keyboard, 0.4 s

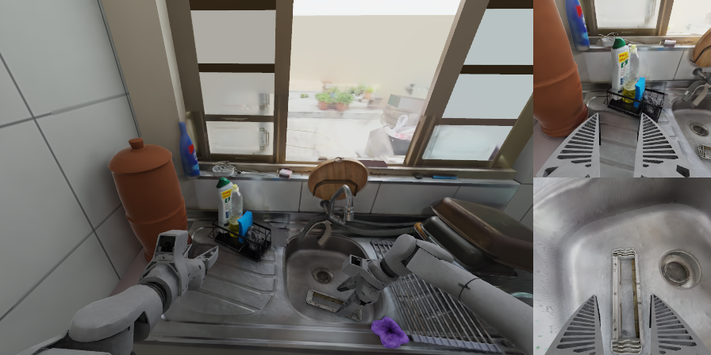R 264 764 447, -39 91 14, 35 1 94, 85. L -177 476 422, 7 50 86, 100 0 -8, 65. Base. Camera 700, 0 50 87, 100 0 0

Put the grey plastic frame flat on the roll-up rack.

R> a2 f8 s1 l1
